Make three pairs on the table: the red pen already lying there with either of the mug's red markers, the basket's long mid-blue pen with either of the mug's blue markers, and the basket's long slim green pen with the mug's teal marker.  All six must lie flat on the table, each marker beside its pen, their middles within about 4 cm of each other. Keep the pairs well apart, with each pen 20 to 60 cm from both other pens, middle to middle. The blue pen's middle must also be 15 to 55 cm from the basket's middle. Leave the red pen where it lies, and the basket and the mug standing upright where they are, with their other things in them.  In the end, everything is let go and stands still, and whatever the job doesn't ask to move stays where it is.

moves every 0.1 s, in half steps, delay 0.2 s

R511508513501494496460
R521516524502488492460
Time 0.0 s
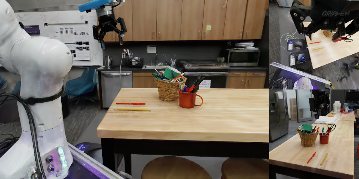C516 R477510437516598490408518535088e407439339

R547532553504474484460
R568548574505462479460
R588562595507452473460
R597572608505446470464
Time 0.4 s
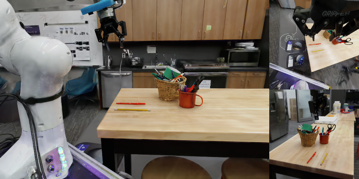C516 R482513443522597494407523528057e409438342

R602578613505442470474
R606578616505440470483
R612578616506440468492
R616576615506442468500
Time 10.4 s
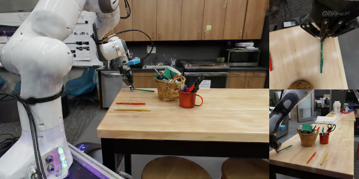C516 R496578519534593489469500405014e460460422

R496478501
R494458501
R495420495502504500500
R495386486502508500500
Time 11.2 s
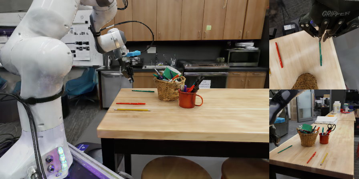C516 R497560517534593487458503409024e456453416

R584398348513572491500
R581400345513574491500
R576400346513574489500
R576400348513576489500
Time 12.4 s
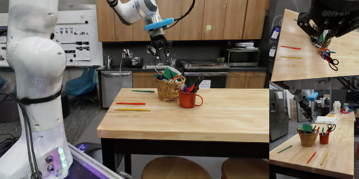C516 R542530466523593470403525504030e454439394

R518512511504508499500
R512504509
R509504504
R509504504
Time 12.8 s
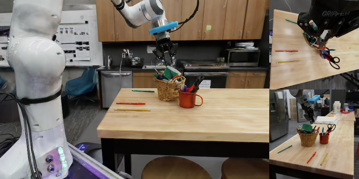C516 R545532467522593470404526511030e457441396

R508506502
R508508502
R508506502
R505504503
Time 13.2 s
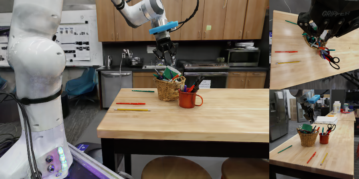C516 R546532467521593470404526512030e458441396

R503502503
hold
hold
hold
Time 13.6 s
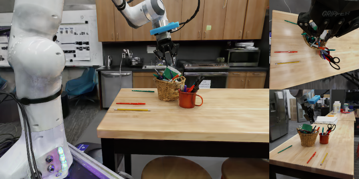C516 R546533467521593470404525512030e458442396

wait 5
R498516493498504501500
R497534487498508501500
R498548481496510501500
R501558478496510501500
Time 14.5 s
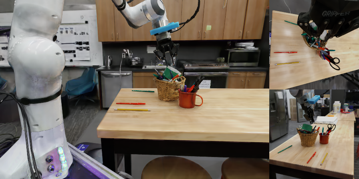C516 R547533467521593470404526513030e459442397

R504558476498506501500
R508552477
R507534481
R503518486
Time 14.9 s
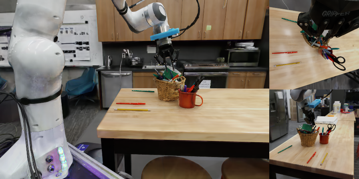C516 R547542465518593469404524516030e461443398

R500506490
R498502491
R498502491
R498500491
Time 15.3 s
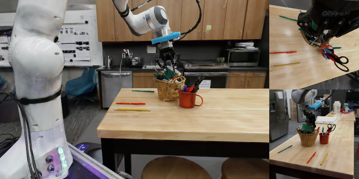C516 R548544464518593469404524517030e462444398

R498498493
R497494495
R499494498
R498494500
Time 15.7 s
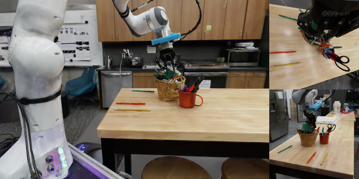C516 R548545463518593468404524517030e461444398

hold
hold
hold
R500502498500502500469
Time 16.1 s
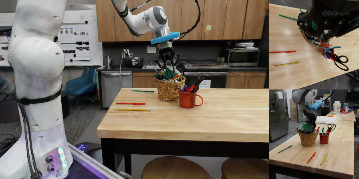C516 R547544463519593468405525516030e461443397

R500502500500502500469
R500500500500500500473
R500500502500500500482
R500500502500500500489
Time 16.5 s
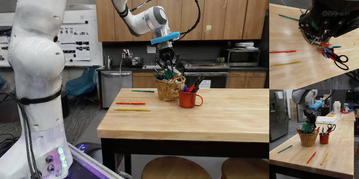C516 R547544463519593468405525517010e461443397

R501500502500500500490
R497490495500500500489
R493478488
R484454471
R475432457
R465410442
R455398430
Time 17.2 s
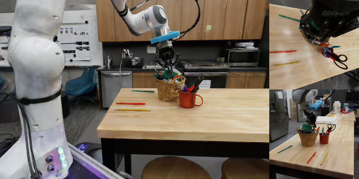C516 R547541462520593468405526517010e458441395

R450394424
R447396423498498508490
R445402421500498510490
R446408419503498511490
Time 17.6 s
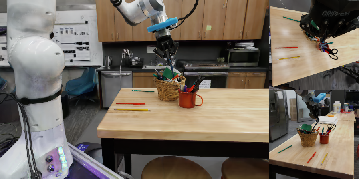C516 R543525454522592468406529518010e450436388

R454440409516492520490
R463470398528486529490
R479518384545478542490
R494554379561472548490
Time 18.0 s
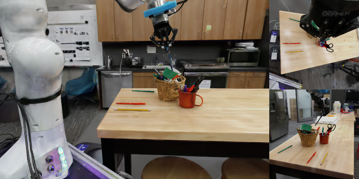C516 R537514442517595473404522517010e441433378

R504592380574472545490
R510614383581474540490
R507638405581484522490
R504652425578496502490
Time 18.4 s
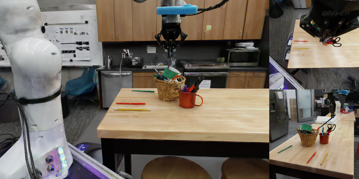C516 R537524423493600506401493508010e436431368

R502660449568508483490
R499662463559518475490
R498652473545518474490
R503644480535516475490
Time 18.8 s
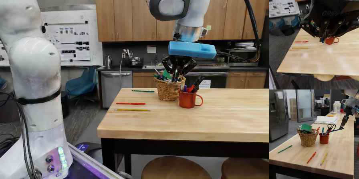C516 R538547412495590544401491507010e439432365

R509622488519510482490
R516606494509504488490
R523582499502500492490
R526566502499498494490
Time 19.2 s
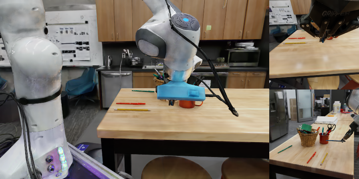C516 R535567409506582558401497515010e447433368

R532546504498498493490
R534532506499498494490
R534516506499500494490
R531508508499500494490
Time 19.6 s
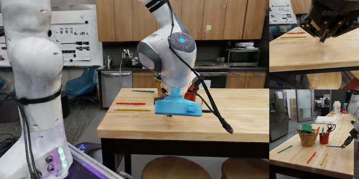C516 R534576408506582557401497515010e453435374

R529502507501500494490
R529498507502498492490
R527498507502498492490
R527498507501498494490
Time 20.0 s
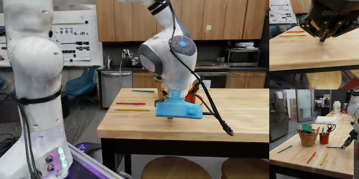C516 R535577408506582557401497515010e455435375

R521500505
R516502504
R507504504
R501502504
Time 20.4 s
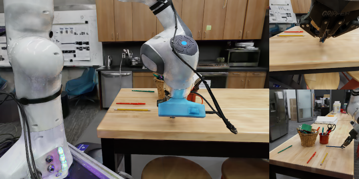C516 R538577409508582557401500514010e456436376

R497500503
R495498503
R498496501
R498496501
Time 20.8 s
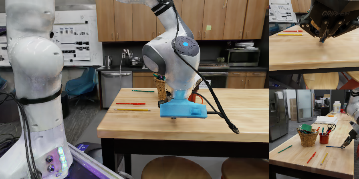C516 R539577409508582557401500514010e457436377

R498496501
R498496501
R498496500
R498496500
R499496498
R499496498
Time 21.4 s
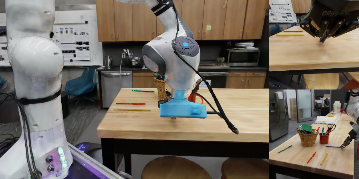C516 R538577409508582557401500514010e457436377

R499496498500502500514
R498496500500502500508
R498496500500500500508
R498496501
R497478495
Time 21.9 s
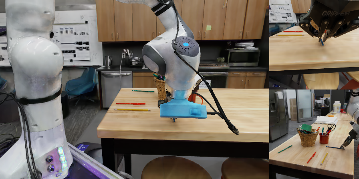C516 R539577409508582557401500514018e457436377

R496460491
R495422486501506502500
R494390484503512505500
R497384505507532512509
